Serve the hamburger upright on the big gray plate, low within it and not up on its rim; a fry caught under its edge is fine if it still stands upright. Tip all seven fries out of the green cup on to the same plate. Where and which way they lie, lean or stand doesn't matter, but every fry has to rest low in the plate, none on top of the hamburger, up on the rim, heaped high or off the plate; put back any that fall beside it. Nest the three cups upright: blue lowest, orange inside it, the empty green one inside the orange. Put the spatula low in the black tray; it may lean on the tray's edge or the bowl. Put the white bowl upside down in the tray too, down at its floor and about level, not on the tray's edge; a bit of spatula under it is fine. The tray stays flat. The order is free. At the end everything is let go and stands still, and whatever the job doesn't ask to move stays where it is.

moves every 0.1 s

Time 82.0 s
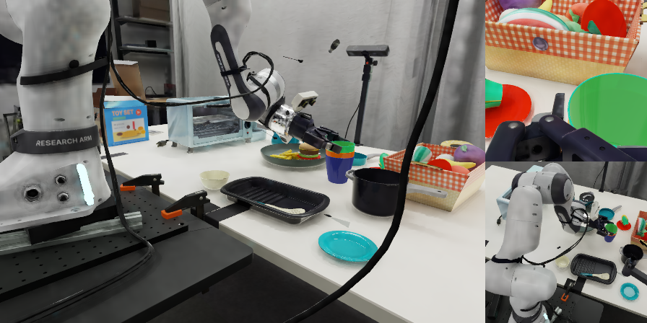C516 R575550454580532450447500415086e464435441

R487474506500500501505
R476468508
R467466506500502500500
R458471501499504500500
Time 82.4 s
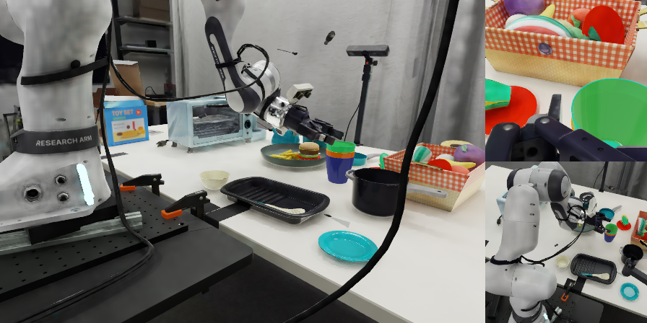C516 R570544457580533450447501415088e461430440

R452477498499505500500
R449486495498506500500
R449493494499506500500
R450498492499506499500
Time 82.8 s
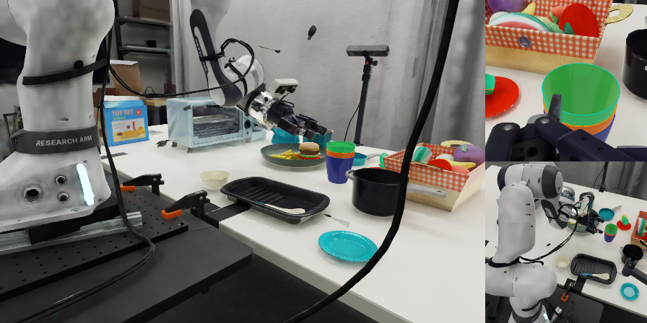C516 R556542457577534446443499418088e455425440

R451501492500507499500
R452502491500507498500
R452502492501507498500
R452502493501507497500
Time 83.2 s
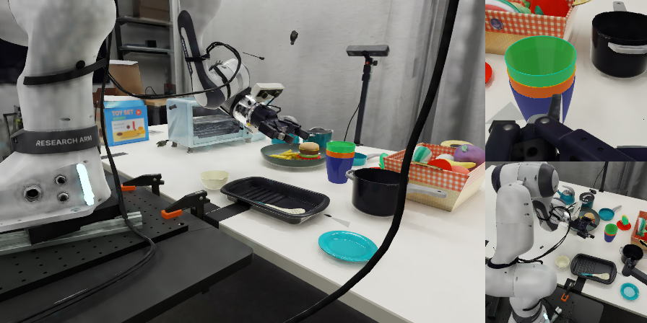C516 R543545455573534441438497422088e451424441

R453502493501507497500
R453501493501507497500
R453501494501507497500
R454501494501507497500
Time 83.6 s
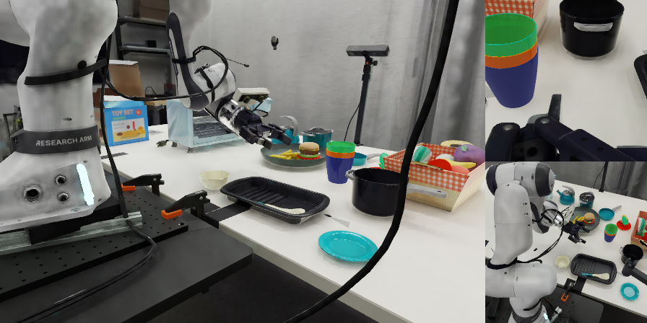C516 R529549454568535436432497426088e448424443

R454501494501507497500
R454501494501507497500
R454502494501507497500
R455502494500507496500
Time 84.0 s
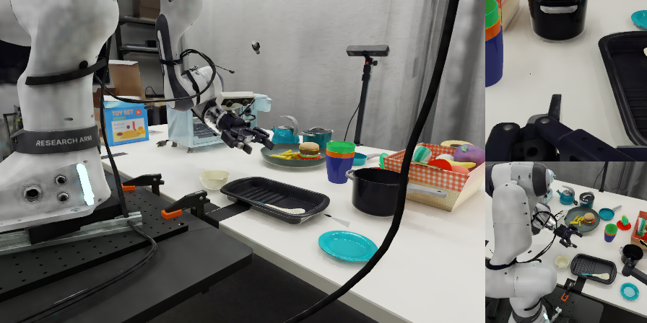C516 R516552452564536432428497431088e445424444

R455502494500507496500
R455503494500507496500
R455505495500506496500
R456506495500506496500
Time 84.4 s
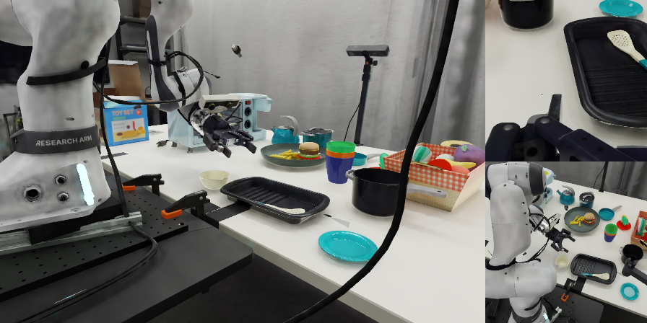C516 R502554451559536428423498436088e442424446

R456507495500506496500
R469504496499505496500
R472503496499505496500
R475503497499505497500
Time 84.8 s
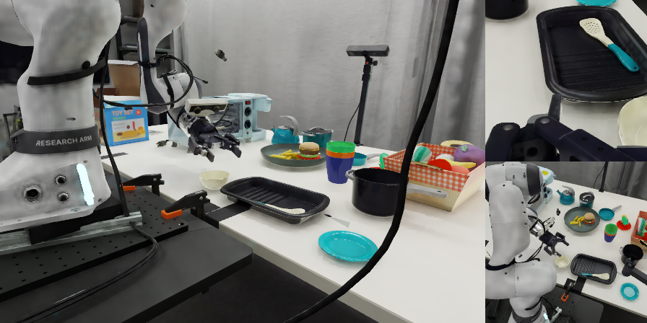C516 R492557449556536425420498440088e440426447

R475503497499505497500
R481500499499503496500
R483500500499502496500
R485499500499502496500
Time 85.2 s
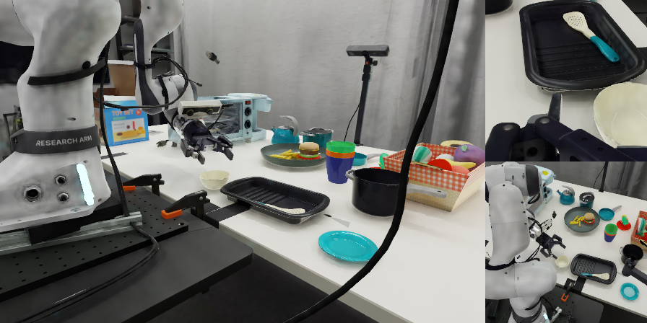C516 R486558449553536424419497442088e439426448

R485499499499503496500
R487499499499503496500
R488499500499502496500
R488499500499502496500
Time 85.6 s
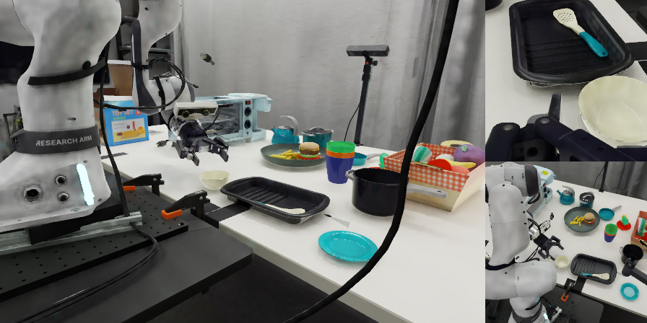C516 R482559448552536422417497444088e438427449

R488499501499502496500
R489498501499502496500
R492497501499501496500
R495497502499501496500
